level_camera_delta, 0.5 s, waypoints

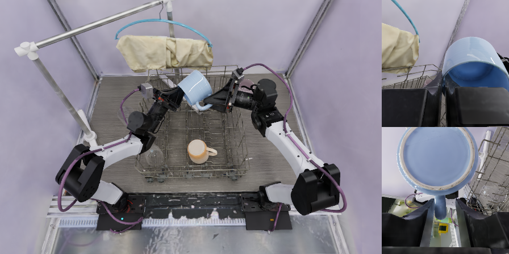R 49 594 447, -95 0 31, 9 96 28, 38. L -45 593 510, 55 -48 68, 59 -35 -73, 5. Camera 953, -2 87 50, 100 2 0

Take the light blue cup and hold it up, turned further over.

R490491509502503503499 L500500500500500500495
